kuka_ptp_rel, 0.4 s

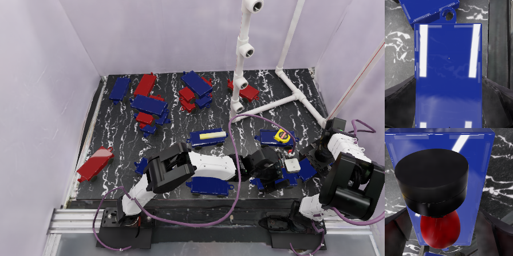R joints -24 82 44 -43 6 36, 209 -392 42, 11 -16 -98, -87 -50 -1, 71. L joints -73 126 85 8 9 7, 154 -257 60, 9 -83 -55, -99 -10 0, 71. Camera -175 15 939, 53 6 -84, 4 -100 -5

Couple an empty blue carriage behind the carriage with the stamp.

R: GRIP(58.0)
L: PTP_REL {A1 0.38, A2 0.00, A3 2.25, A4 -4.15, A5 0.32, A6 1.02}
L: GRIP(57.5)
